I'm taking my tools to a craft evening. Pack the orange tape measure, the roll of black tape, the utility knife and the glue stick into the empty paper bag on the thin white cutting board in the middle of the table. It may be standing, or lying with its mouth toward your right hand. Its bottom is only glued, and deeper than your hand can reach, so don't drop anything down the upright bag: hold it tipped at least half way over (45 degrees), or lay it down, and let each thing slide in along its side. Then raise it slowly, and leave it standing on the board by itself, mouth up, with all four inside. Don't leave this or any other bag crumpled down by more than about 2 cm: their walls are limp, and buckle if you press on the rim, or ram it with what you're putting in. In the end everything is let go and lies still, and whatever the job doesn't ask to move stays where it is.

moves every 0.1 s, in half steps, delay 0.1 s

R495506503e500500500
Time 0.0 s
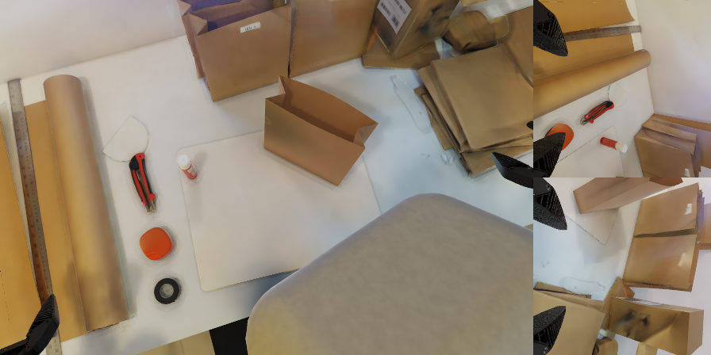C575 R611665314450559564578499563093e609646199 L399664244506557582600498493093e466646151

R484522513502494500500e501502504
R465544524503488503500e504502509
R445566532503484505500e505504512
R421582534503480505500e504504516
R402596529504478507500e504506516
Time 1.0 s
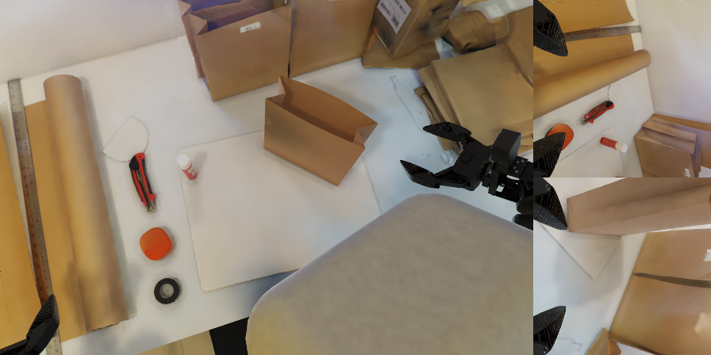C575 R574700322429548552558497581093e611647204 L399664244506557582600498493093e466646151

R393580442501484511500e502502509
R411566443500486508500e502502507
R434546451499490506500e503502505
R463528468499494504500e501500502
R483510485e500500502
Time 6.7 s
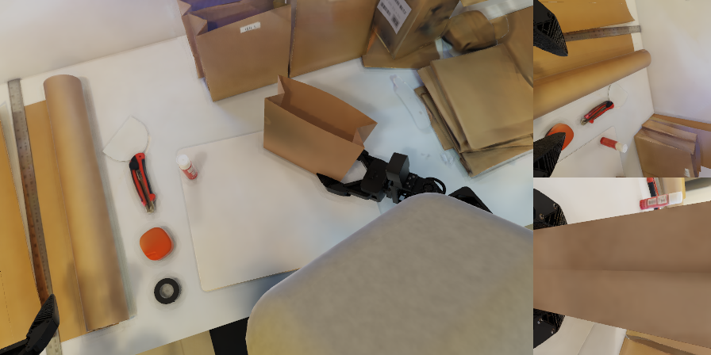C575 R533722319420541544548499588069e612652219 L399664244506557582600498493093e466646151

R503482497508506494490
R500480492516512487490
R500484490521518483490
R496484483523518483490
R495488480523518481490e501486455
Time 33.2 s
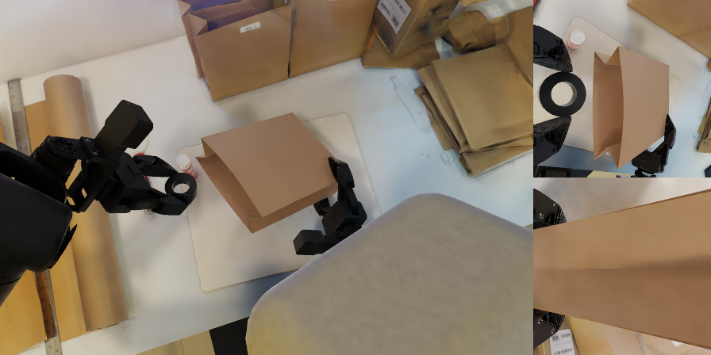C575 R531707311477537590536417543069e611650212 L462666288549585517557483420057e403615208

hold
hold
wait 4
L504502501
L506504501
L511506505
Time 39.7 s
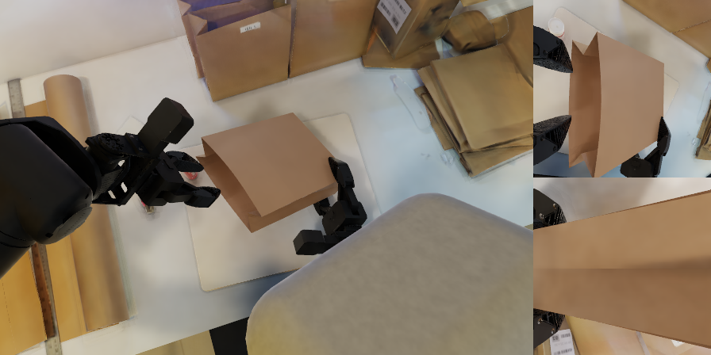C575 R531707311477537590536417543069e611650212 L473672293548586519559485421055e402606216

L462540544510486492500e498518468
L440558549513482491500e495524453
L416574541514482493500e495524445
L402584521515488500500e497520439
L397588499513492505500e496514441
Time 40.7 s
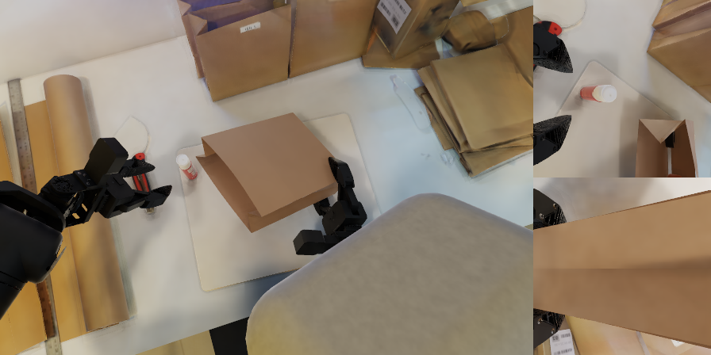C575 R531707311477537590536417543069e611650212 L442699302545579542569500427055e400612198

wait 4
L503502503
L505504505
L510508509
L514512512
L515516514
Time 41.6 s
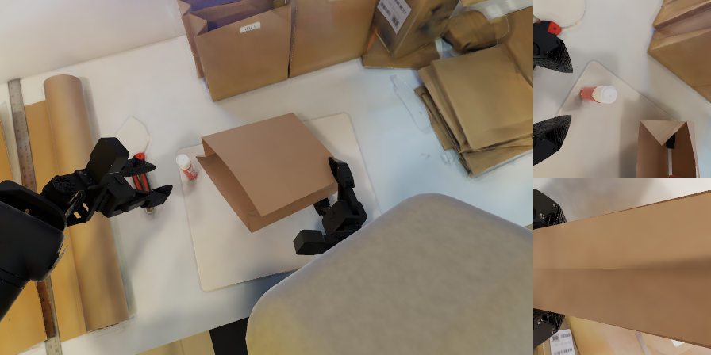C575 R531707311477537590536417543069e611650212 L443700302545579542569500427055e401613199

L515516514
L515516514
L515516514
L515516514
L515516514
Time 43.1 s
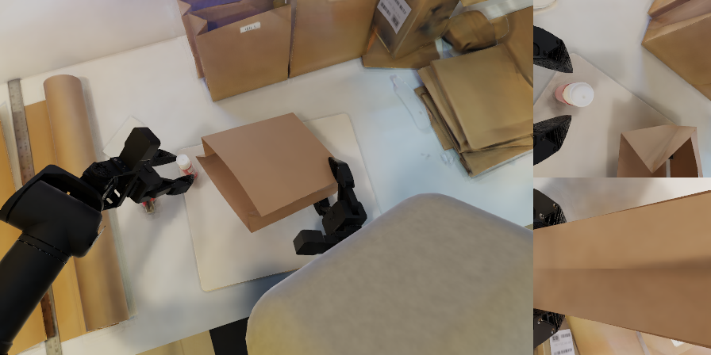C575 R531707311477537590536417543069e611650212 L452709311545579542569499427055e407623208

L510510509
L509508506
L504508507
L503504505502500500460
L501502502502502500460
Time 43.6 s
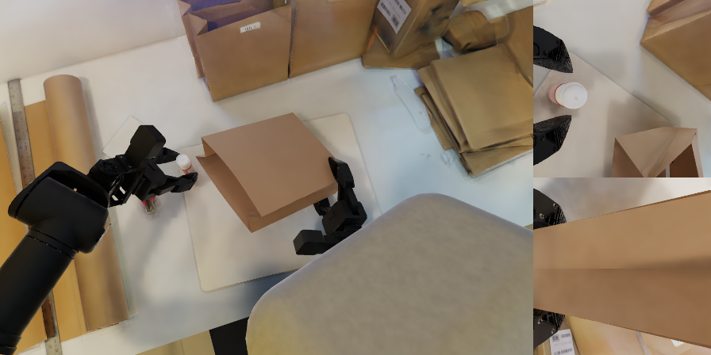C575 R531707311477537590536417543069e611650212 L453711313545579542569500427051e408624210

L502502500500502500460
L500504498500500502473
L500504498500500502473
L500504498500500500473
L500500498
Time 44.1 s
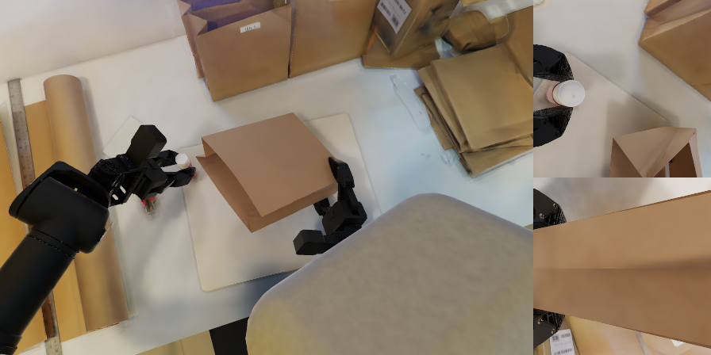C575 R531707311477537590536417543069e611650212 L454711313545578543568501427029e408624210

L500498498
L500490498
L500482498
L500476502
L499472506
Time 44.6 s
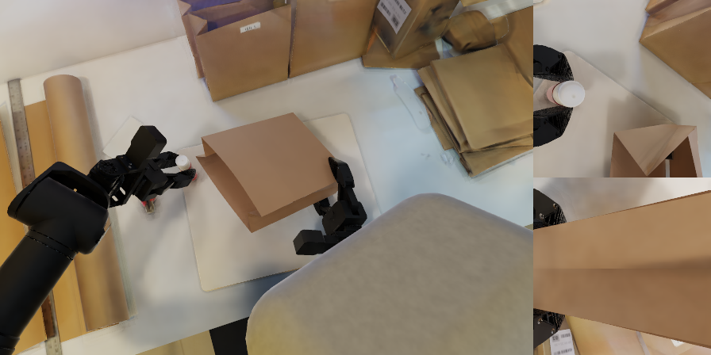C575 R531707311477537590536417543069e611650212 L454710312545579542568500427028e408624210

L499476506
L499482506
L499488504
L499492504
L499494504
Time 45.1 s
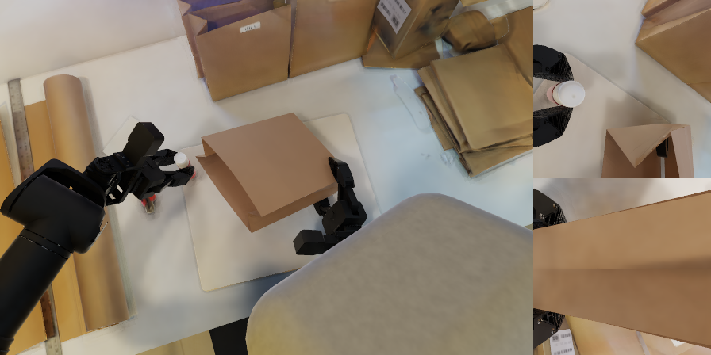C575 R531707311477537590536417543069e611650212 L454707312545579542568500427028e407622209

L499494504
L501494504
L501494504
L500496502
hold
hold
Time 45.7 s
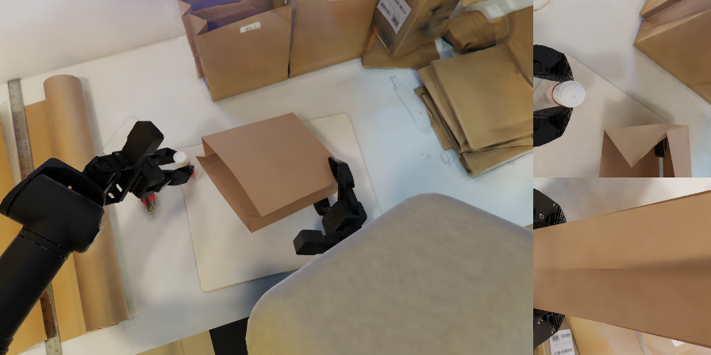C575 R531707311477537590536417543069e611650212 L454706313545579542568500427028e407622209

hold
L502500499e500502500
L507500496501498496490e500504492
L513498489502498490490e501508480
L517496482505498487490e500510467
L519492474506496483490e499510456
L518488469507496481490e500508449
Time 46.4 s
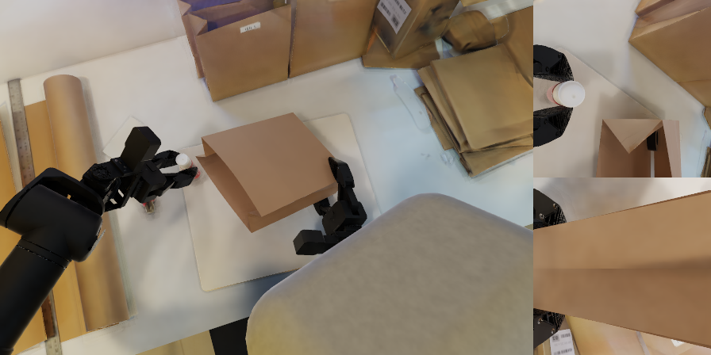C575 R531707311477537590536417543069e611650212 L457704311550574545569498428028e407623204

L514482468509494482490e500506442
L511474466511494480490e499502436
L507468463513492481490e498496432
L502464459515492481490e499490430
L498456458515494483490e498484432
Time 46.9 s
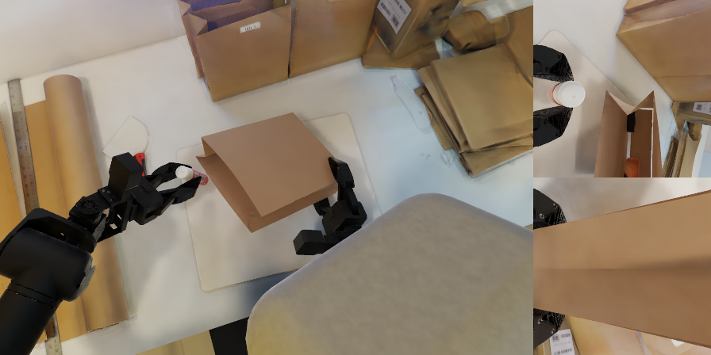C575 R531707311477537590536417543069e611650212 L460697303559558556572493431028e406624190

L494452459514494485490e498476435
L493444463516494485490e496470441
L495442462516494487490e497466446
L497440462516496487490e496464451
L502436466515500489490e496462460
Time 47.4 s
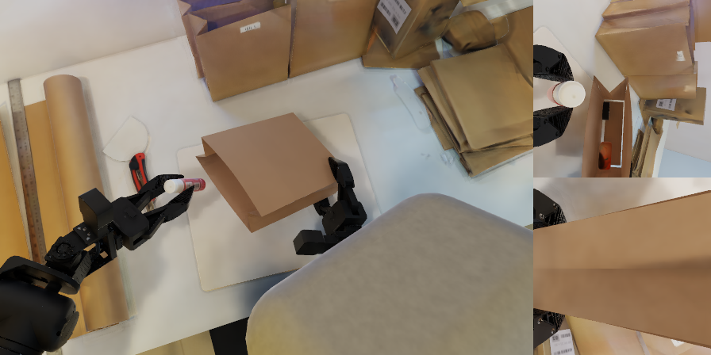C575 R531707311477537590536417543069e611650212 L459682295563541566574493434028e406617175

L505438470513500491490e493460469
L511438474513500491490e494462476
L513444474513502491490e494466482
L514450477511504490490e495470488
L515456483508504492490e494474492
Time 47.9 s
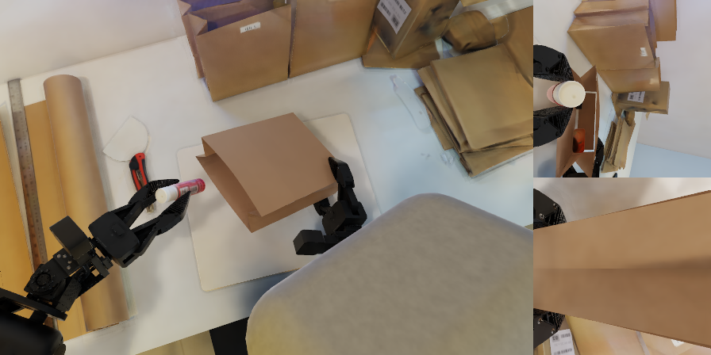C575 R531707311477537590536417543069e611650212 L461666288566526570574495433028e404608168

L514462485508502494490e495478495
L511472488505502495490e497482495
L506486491e499490498
L503494497e500496500
hold
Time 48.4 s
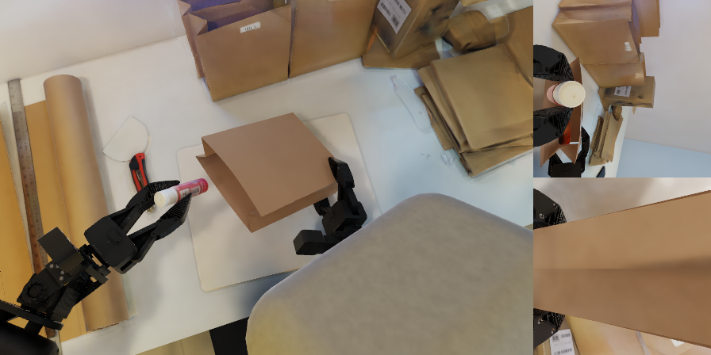C575 R531707311477537590536417543069e611650212 L463659286568520570572495431028e403604167

hold
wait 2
L504502501
L505504503
L508508508
L509514513
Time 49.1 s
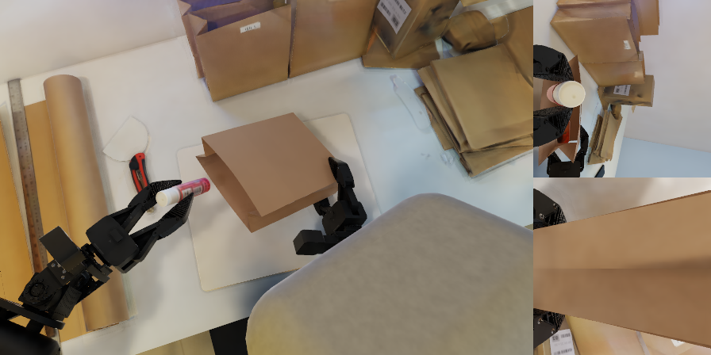C575 R531707311477537590536417543069e611650212 L465659286569519570572494431028e403605168

L513516514500502500490
L513514516
L513514516
L513514516
L515514514500502498490
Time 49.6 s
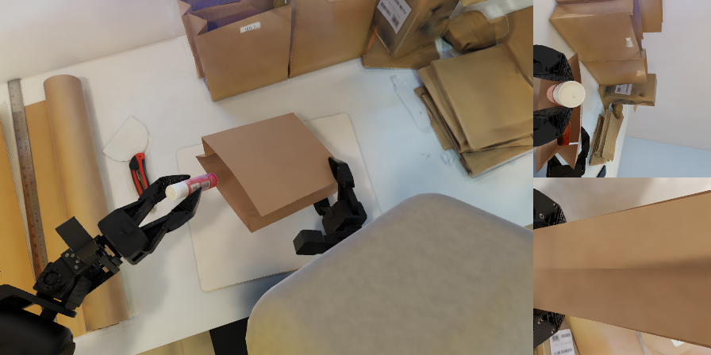C575 R531707311477537590536417543069e611650212 L468662290569520569571495430028e405612169

L515512514
L513514516
L515514516
L515516514
L515516514
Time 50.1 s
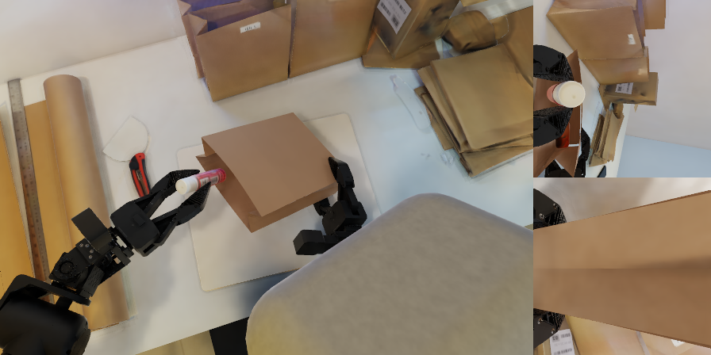C575 R531707311477537590536417543069e611650212 L471666293570519569571494429028e409620171

L514516512
L516516512
L516518512
L516518512
L516516512
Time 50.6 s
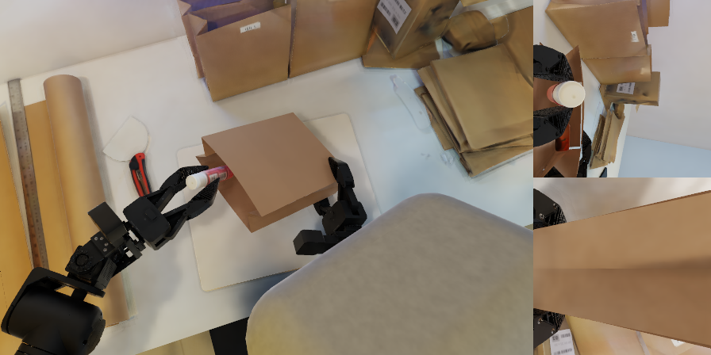C575 R531707311477537590536417543069e611650212 L475670296570519569571494429028e412627173

L516516512
L516516512
L515518514
L516518512
L516518512
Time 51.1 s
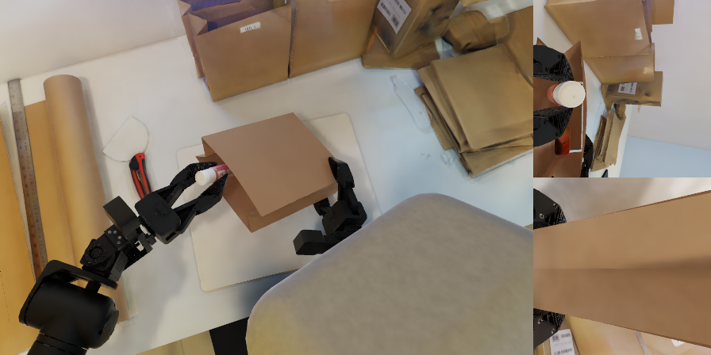C575 R531707311477537590536417543069e611650212 L478673299570519569571494429028e415631175

L516518512
L516516512
L516516512
L516516512
L512514509
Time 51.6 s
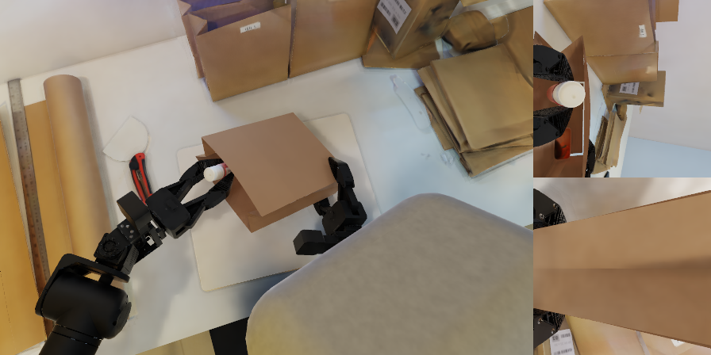C575 R531707311477537590536417543069e611650212 L481677302570519569571494430028e418636177

L509510504
L506506501498502500514
L504502501498502500512
L501500502500500500510
hold
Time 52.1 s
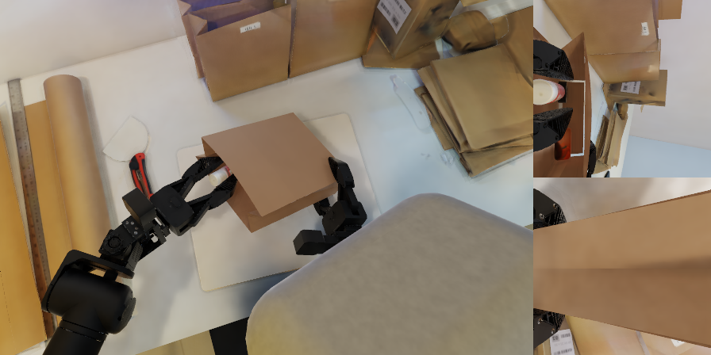C575 R531707311477537590536417543069e611650212 L482678303571519568570494429037e419637179

hold
hold
hold
L498500500
L497496497
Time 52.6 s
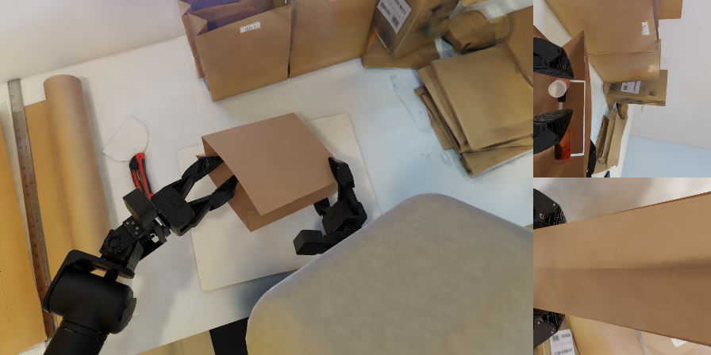C575 R531707311477537590535417543069e611650212 L482679303571519568570494429039e419637178

L491492494
L486486488
L484484488
L484484488
L484484488
L484484488
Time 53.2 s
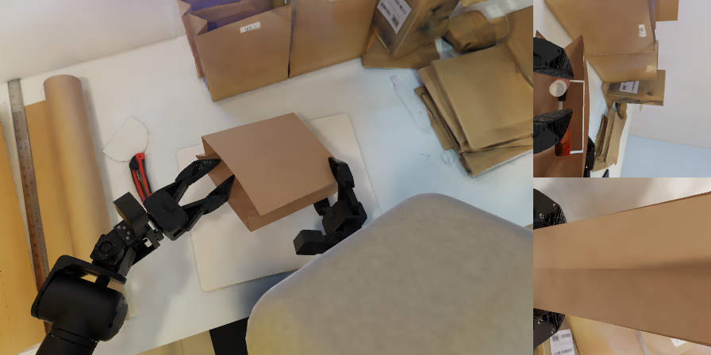C575 R531707311477537590535417543069e611650212 L480676300571519568570494429039e417634176

L484484488
L484484488
L484482488500500500536
L486482490500500500536
L486482490500500500528
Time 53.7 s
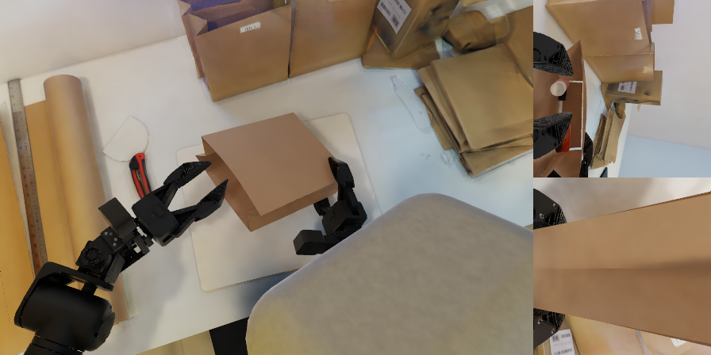C575 R531707311477537590535417543069e611650212 L476672297571519568570493429056e414629174

L488482491500500500511
L489486493
L493490494
L497494497
hold
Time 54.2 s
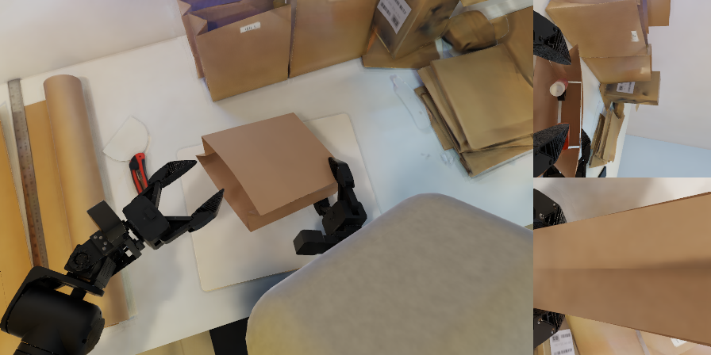C575 R531707311477537590535417543069e611650212 L474669296571519568570493429075e412626172

hold
hold
L487508511500494502500e504504499
L452538537495474505500e518524494
L406576563485450509500e539546491
L366608568479434511500e557562487
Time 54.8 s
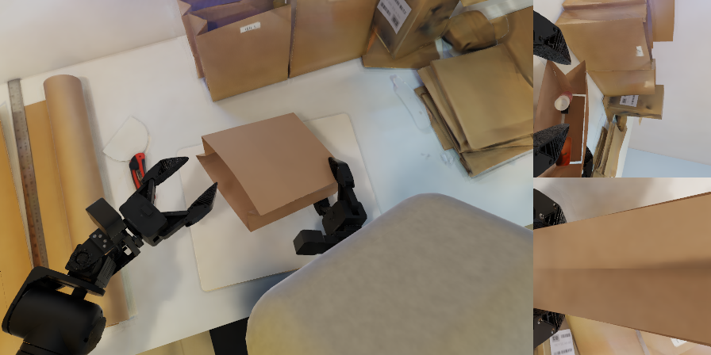C575 R531707311477537590535417543069e611650212 L467674301560523576579494439075e414628172

L339628549476426513500e569568488
L329640517472422514500e577566490
L348636483468430513500e574556492
L383612465473444510500e563542495
L430568468484466504500e540526498
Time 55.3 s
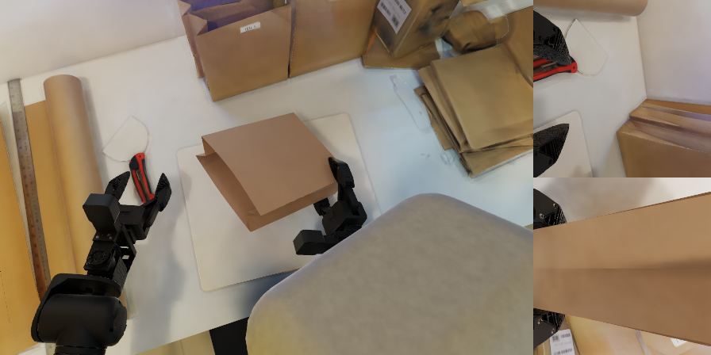C575 R531707311477537590535417543069e611650212 L428707306501549587600499499075e430643169

L473530483494486500500e517510498
L493506496
hold
hold
hold
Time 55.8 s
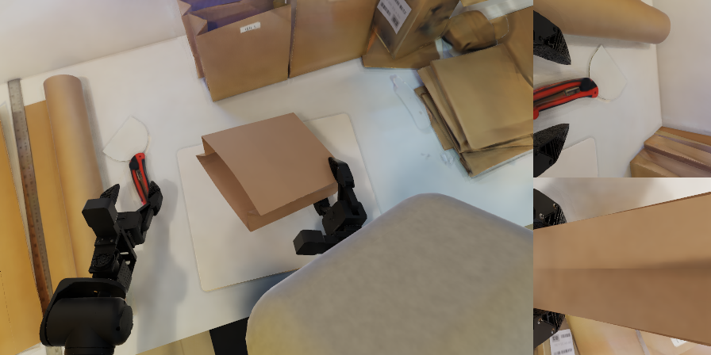C575 R531707311477537590535417543069e611650212 L422713303491553585599500510075e434646169

L501502502500496500494
R500500500501502502490 L500504506500494500494
R500500500503504503490 L503508511500488500500
R502504500503504505490 L500512515500480500500
R502504500503504505490 L506518516499480498500
R504504501503506505490 L506518518500482498500
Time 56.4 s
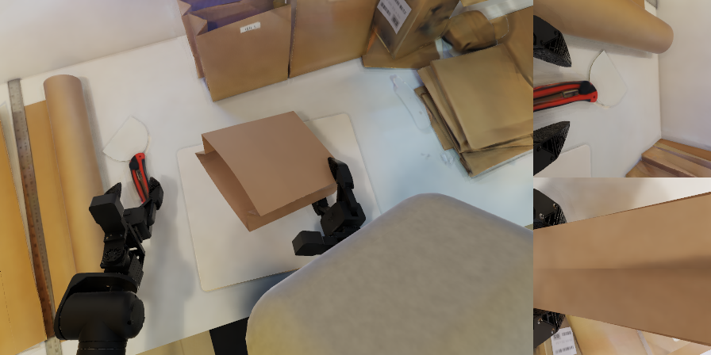C575 R531706312478533592539417540069e610651211 L421715305481553583597500523070e439649172

R502502499504506507490 L504518516500488500500
R502502499504504507490 L505520514
R504504499503504505490 L499520512
R504504501503506505490 L499520512
R502502500505506505490 L501522511
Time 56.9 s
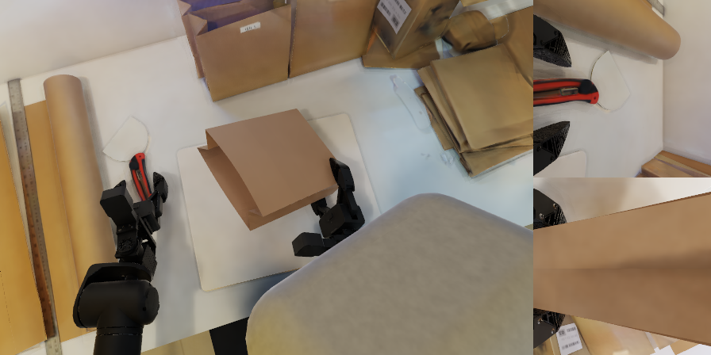C575 R531706311480529593544418535069e609651210 L421719308476553581596500528070e443652176

R502502499503504505490 L501520511
R502504499501504504490 L502516507
L503510505
Re504502509 L503506503500500500460
Re506500510 L501502502500500500460
